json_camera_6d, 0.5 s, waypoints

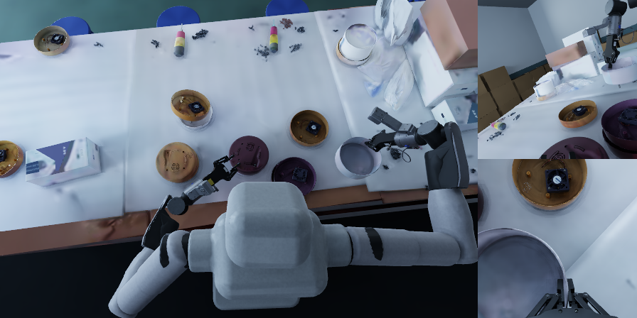R 503 -65 1065, -31 4 95, 62 -75 24, 4. L -18 9 1030, 76 -60 25, 59 80 10, 30. Camera 1136, -2 -32 -95
{"right": {"position": [0.503, -0.065, 1.065], "rotation": [-0.721, -0.662, -0.207, 0.619, -0.749, 0.238], "gripper": 0.004}, "left": {"position": [-0.018, 0.009, 1.030], "rotation": [0.258, -0.074, -0.963, 0.593, 0.799, 0.097], "gripper": 0.030}}

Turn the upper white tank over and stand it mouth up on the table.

{"right": {"position": [0.496, -0.042, 1.124], "rotation": [-0.718, -0.664, -0.206, 0.618, -0.746, 0.248], "gripper": 0.000}, "left": {"position": [-0.054, 0.066, 1.071], "rotation": [0.639, 0.423, -0.643, 0.289, 0.643, 0.710], "gripper": 0.044}}
